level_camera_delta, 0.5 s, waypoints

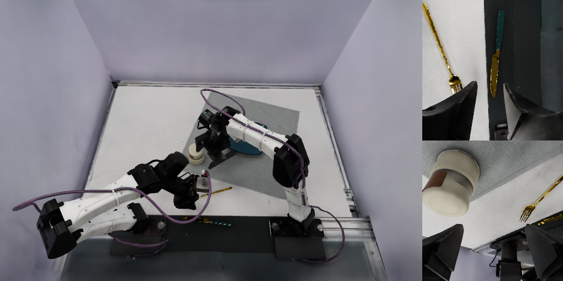R -13 840 426, -15 99 -2, 57 7 -82, 81. L -50 834 241, 72 68 -17, -4 -21 -98, 33. Camera 962, 1 86 52, 100 -1 0

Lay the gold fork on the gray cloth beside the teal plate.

R556577406505506496455 L500500500500500500499
